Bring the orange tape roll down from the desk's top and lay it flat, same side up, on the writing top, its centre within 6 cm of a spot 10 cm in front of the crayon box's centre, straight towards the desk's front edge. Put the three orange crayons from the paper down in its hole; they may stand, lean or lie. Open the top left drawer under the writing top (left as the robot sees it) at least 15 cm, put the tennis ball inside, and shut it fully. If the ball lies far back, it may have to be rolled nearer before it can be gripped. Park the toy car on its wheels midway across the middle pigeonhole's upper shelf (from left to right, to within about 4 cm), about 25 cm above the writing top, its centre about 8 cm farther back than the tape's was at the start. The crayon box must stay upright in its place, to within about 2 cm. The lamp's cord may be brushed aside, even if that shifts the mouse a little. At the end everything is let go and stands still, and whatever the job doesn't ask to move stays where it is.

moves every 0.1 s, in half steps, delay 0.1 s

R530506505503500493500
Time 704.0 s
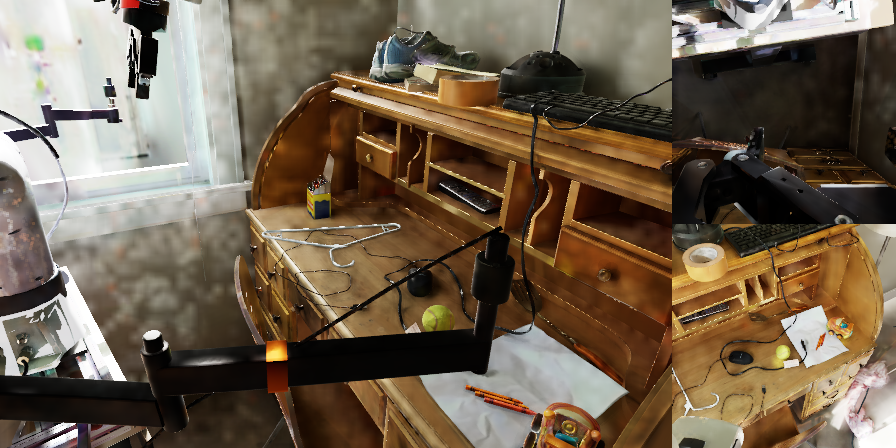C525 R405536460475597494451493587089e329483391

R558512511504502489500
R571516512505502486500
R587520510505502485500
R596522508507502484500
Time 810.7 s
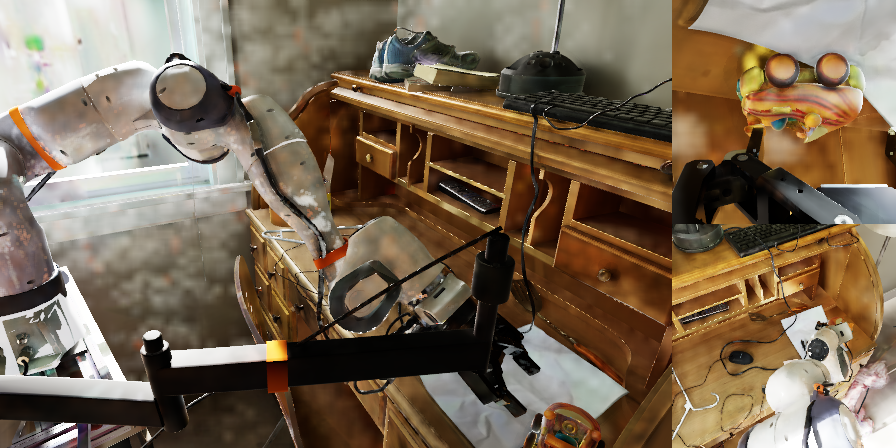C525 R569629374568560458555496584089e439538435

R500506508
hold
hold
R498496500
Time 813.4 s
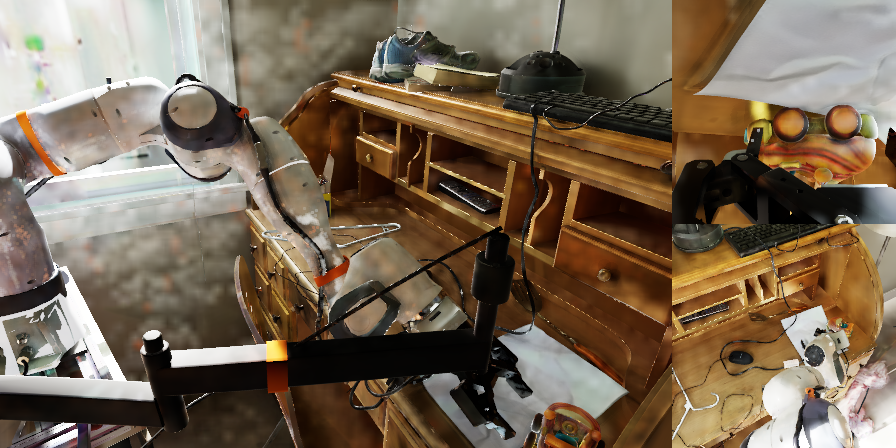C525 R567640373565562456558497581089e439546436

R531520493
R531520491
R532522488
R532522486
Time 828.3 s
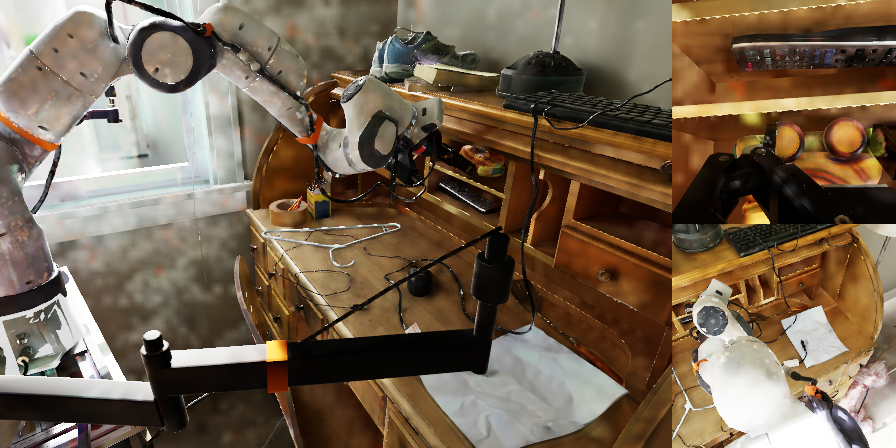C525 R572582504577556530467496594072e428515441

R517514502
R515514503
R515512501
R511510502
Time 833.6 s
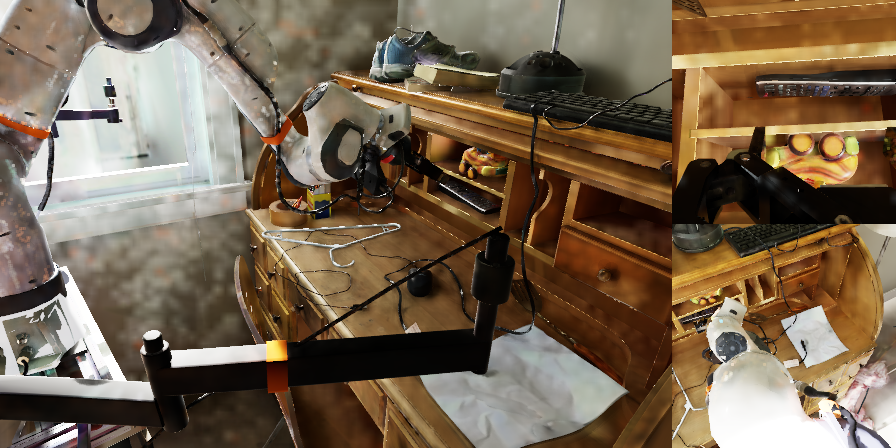C525 R553583493577556531464497593086e418500439

R502496508
R502496508
R503496505
R504498501
R504500499
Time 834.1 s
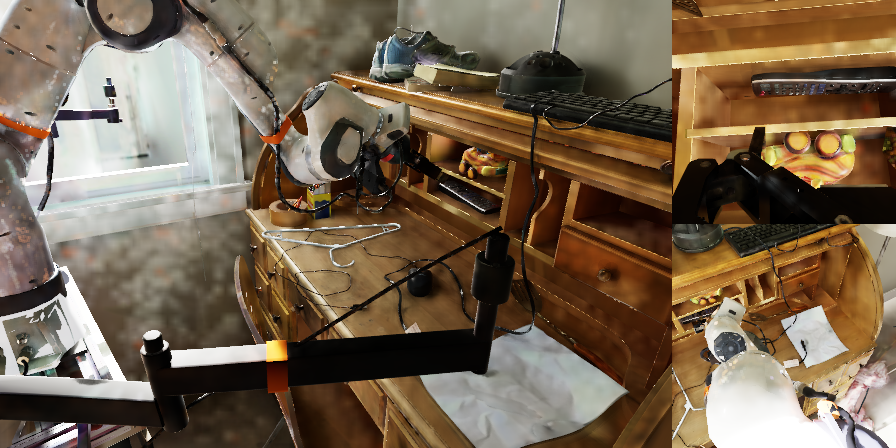C525 R553582494577555532464496593086e417500439

R504500499
R504500501
hold
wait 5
R502504500
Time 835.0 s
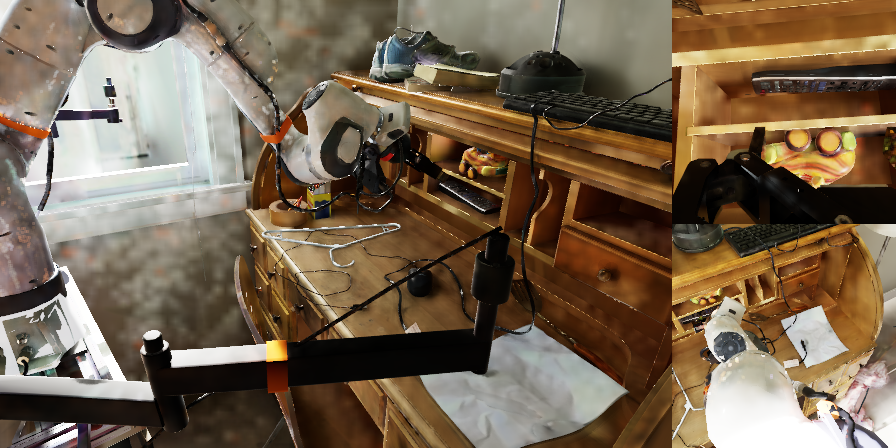C525 R553582494577555532465496593086e417500440

R502504500
R502504500
R502504500
R502504500
R502504500
R502504500
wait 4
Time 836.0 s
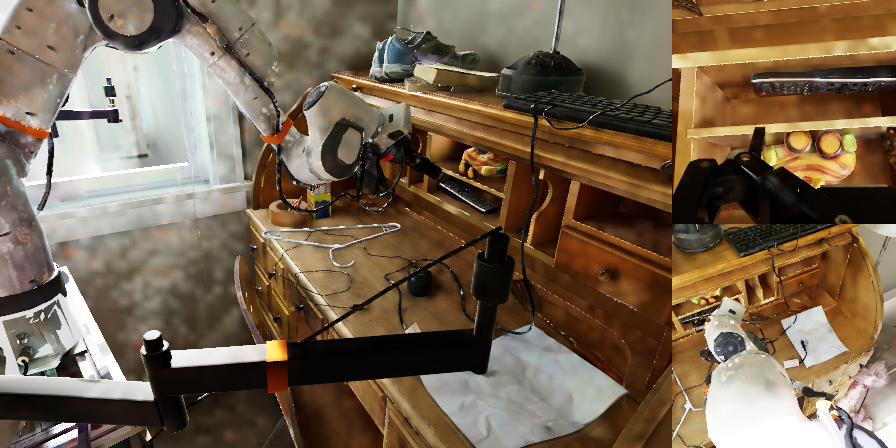C525 R554582494577555532465496593086e418500440

hold
hold
hold
hold
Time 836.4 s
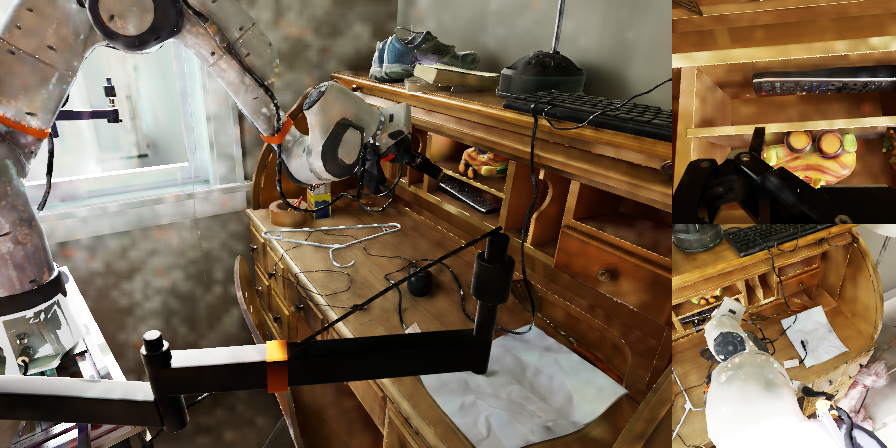C525 R554582494577555532465496593086e418501440

hold
hold
hold
hold
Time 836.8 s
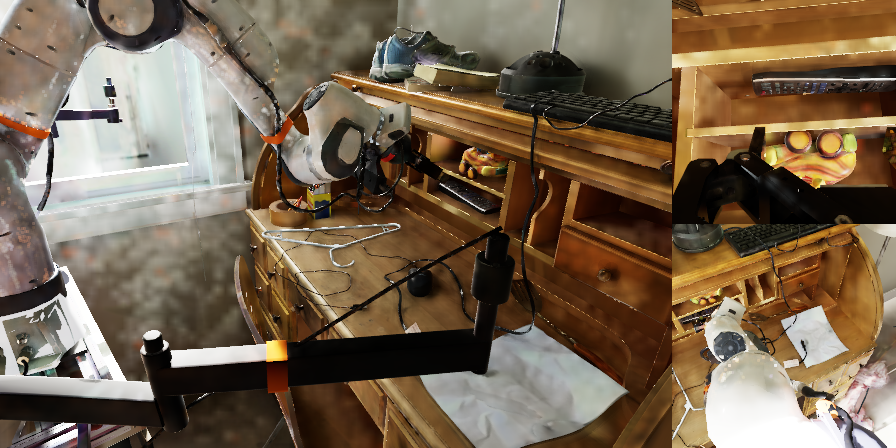C525 R554582494577555532465496593086e418501440

hold
hold
hold
hold
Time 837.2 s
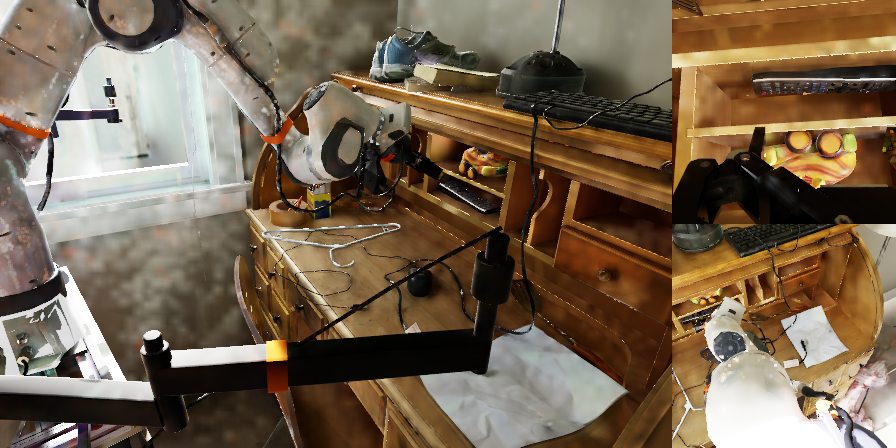C525 R554582494577555532465496593086e418501440

done
